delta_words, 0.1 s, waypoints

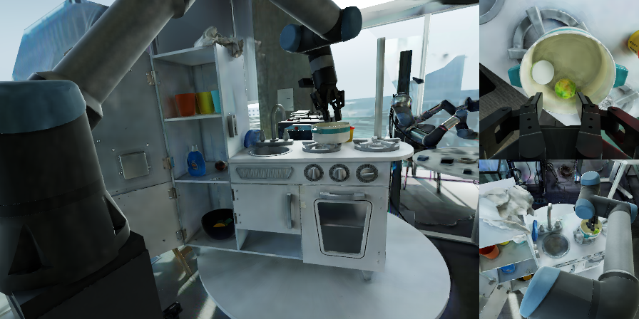R 303 84 797, 9 96 -27, 89 4 45, 42. Camera 646, -2 24 97, 100 10 0

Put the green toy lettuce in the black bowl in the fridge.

R right 7 down 15 away 9 tipnear 8 ccw 18 tipleft 9 close 1
